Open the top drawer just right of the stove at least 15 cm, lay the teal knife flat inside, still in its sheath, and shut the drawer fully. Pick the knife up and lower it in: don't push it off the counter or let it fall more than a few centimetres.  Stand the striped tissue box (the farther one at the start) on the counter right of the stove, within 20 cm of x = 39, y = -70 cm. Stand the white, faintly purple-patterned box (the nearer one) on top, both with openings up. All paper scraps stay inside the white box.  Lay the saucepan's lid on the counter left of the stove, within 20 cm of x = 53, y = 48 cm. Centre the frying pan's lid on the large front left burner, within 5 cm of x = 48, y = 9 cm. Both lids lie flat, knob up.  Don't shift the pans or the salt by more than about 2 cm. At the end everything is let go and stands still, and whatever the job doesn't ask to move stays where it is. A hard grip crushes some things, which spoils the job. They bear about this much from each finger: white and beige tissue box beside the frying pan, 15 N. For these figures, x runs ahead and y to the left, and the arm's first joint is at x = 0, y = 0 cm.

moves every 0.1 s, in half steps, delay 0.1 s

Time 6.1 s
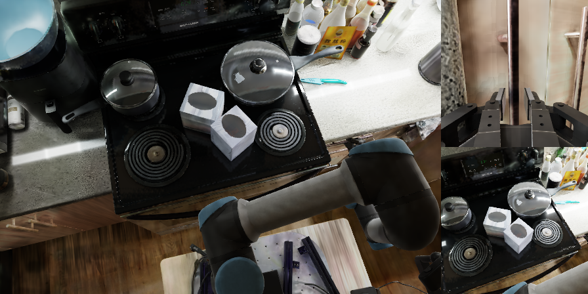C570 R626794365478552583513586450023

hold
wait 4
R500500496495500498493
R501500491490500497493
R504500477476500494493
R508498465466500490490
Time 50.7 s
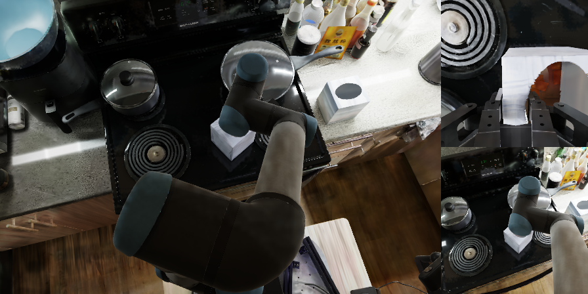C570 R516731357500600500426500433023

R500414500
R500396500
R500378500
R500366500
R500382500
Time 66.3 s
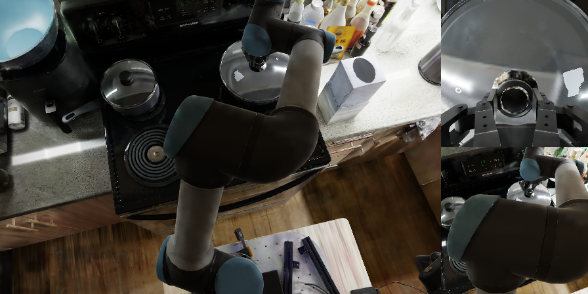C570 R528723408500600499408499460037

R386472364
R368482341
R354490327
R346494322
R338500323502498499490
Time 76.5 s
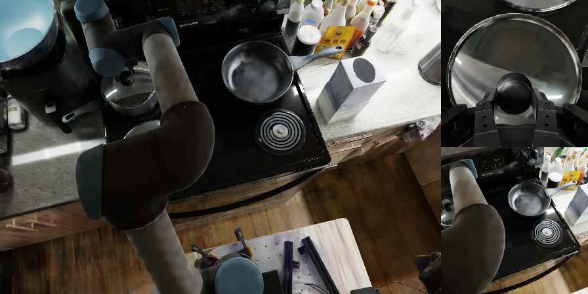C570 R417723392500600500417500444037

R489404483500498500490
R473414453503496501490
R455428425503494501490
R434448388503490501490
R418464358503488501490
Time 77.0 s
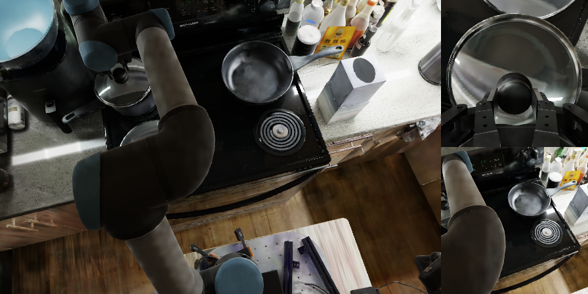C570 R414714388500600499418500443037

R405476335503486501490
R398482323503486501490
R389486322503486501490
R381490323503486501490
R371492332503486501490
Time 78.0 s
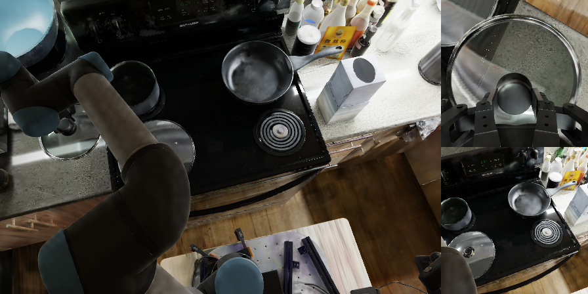C570 R378713340500600499426500432037

R330514397500490500490
R339514409500492500490
R371510430500494500490
R401506446
R435502466
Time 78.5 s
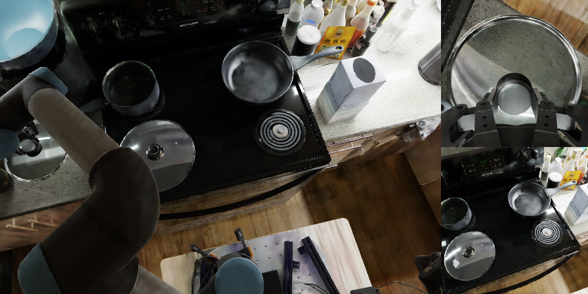C570 R354716325501600499430500429037

R462498481
R479496491
R488494496
R494494500
R496494501
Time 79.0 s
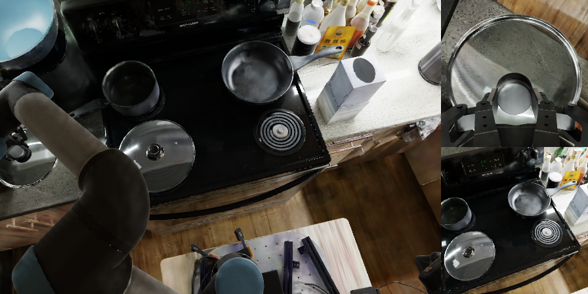C570 R348716321501600499430500428037

R498494501
R498496501
hold
hold
hold
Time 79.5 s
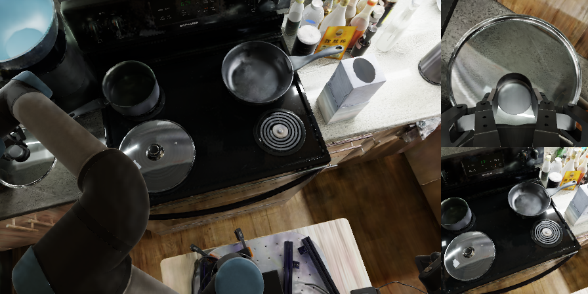C570 R348716322500600500430500428037

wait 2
R500512500
R500522500
R500556500
R502586499
R502622499
R502648499
R504664499
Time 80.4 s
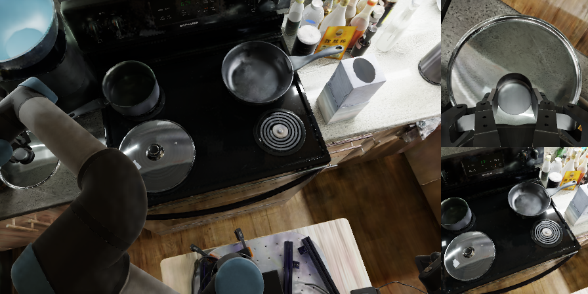C570 R348724322500600500430500428037

R504672499
R504654499
R504636499
R504608499
R504588499
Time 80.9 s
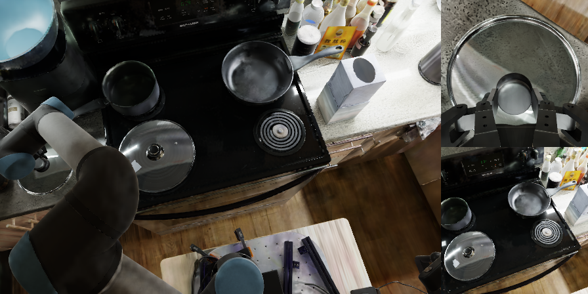C570 R347747322500600500430500428037

R504570499
R504560499
R504542499
R504530499
R504518499
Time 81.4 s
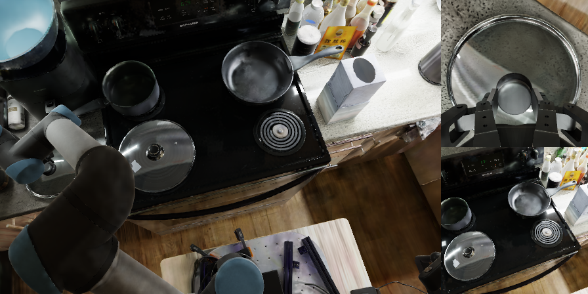C570 R347756322500600500430500428037

R504512499
R504510499
R504508499
R504504499
hold
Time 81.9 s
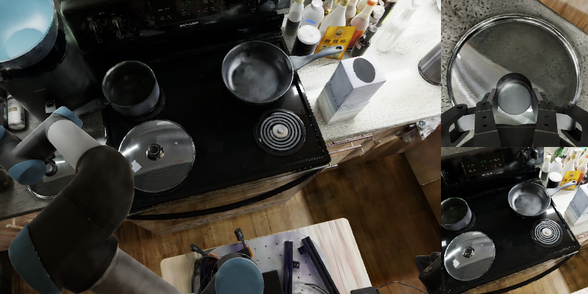C570 R348758322500600500430500428037

hold
hold
hold
hold
R498496501500500500528
R498496501500500500528
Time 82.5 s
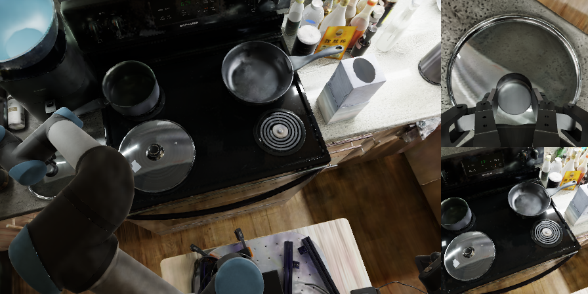C570 R348759321500600499430500428037

R498496501500500500528
R498498501501500502528
R498482501501500502523
R498468501501500502508
R498432501
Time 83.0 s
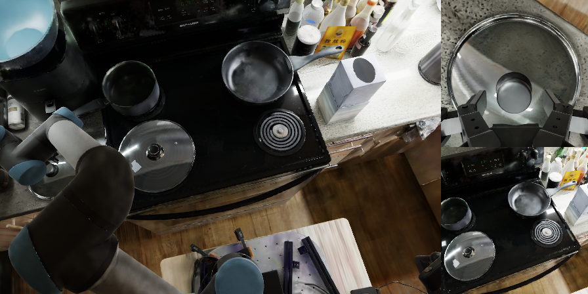C570 R348758321500600499430500428065

R501400502
R501366502
R501344502
R501358502
R501378502
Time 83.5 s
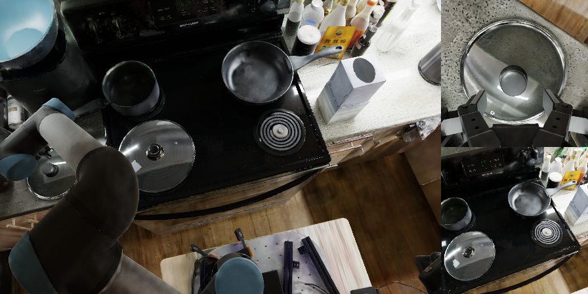C570 R348744321500600499430500428065

R501416502
R501446502
R501468502
R501482502
R501490502
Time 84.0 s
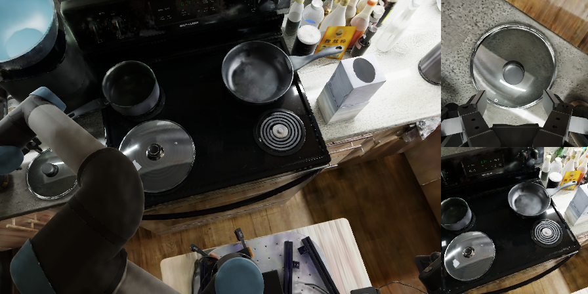C570 R348732321500600499430500428065

R501496502
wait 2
R500504500
R500506500
R500506500
R499506498
R499506498
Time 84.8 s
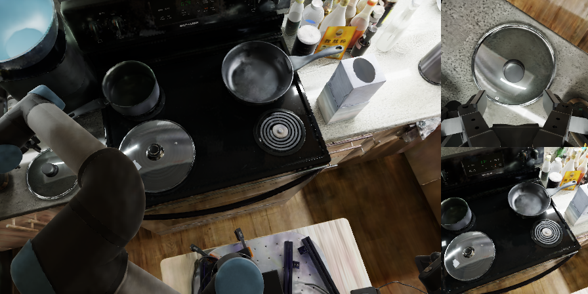C570 R348730322500600500430500428065

R501506497
R501506497
R501506497
R501504497
hold
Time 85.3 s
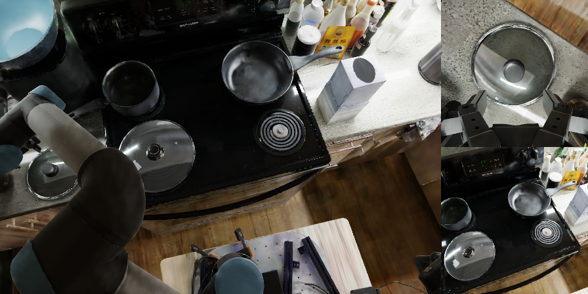C570 R348730322499600500430500428065

hold
hold
hold
hold
hold
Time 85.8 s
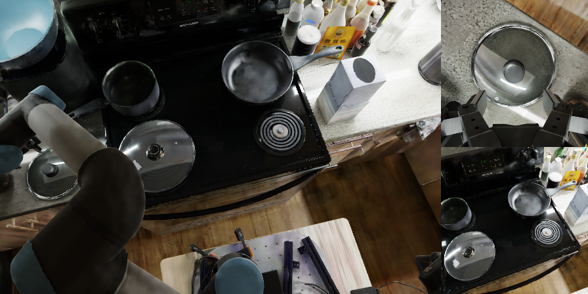C570 R348731322500600500430500428065

hold
hold
hold
hold
hold
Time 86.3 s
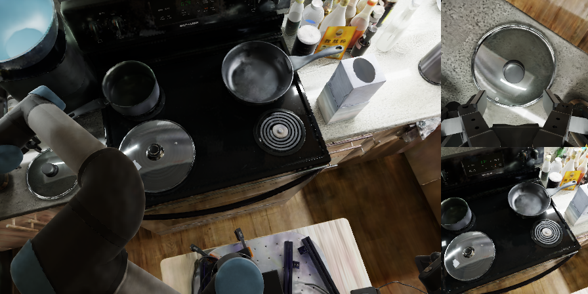C570 R348731322500600500430500428065

done
